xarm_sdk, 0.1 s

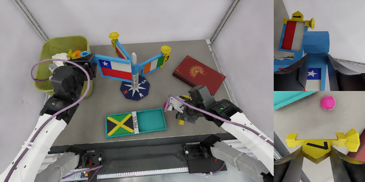R 182 -223 117, 33 30 -90, 92 -30 24, 54. L 371 194 336, 98 -7 -20, 20 0 98, 38. Camera -33 32 816, 45 -3 -89, -7 -100 -1
right.set_servo_cartesian([182.1, -223.0, 117.0, 165.2, -22.1, 77.5])
right.set_gripper_position(516)
left.set_servo_cartesian([371.2, 193.7, 336.5, 101.6, 1.0, 86.0])
left.set_gripper_position(364)

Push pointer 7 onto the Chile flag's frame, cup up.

right.set_servo_cartesian([210.7, -190.3, 151.4, 152.6, -27.2, 92.8])
right.set_gripper_position(124)
left.set_servo_cartesian([374.1, 185.6, 337.4, 99.4, 3.3, 82.9])
left.set_gripper_position(0)
